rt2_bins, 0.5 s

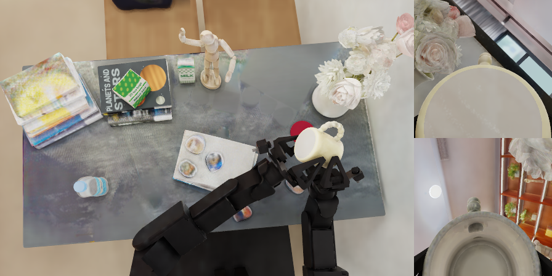R 373 -237 247, 79 4 61, 61 6 -79, 83. L 382 -197 259, 44 -82 37, -67 -2 74, 99. Camera 315 70 1002, 16 -2 -99, -10 -100 0

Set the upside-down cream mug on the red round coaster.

0 128 128 128 128 128 128 148 128 127 126 128 127 128 138
